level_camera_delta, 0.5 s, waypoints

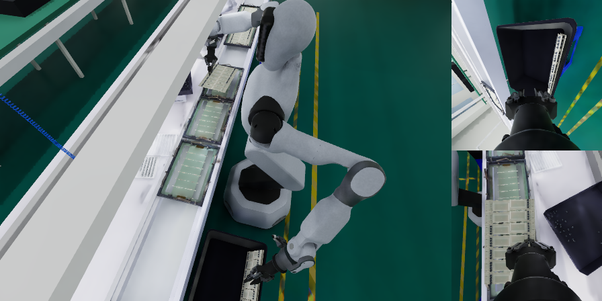R -110 944 1237, -11 97 -24, -94 -3 33, 7. L 99 1068 8, -63 70 -35, 78 60 -19, 37. Camera 1052, 0 84 54, 100 0 0

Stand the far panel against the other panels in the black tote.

R434458364472524518493 L447419534519511562501
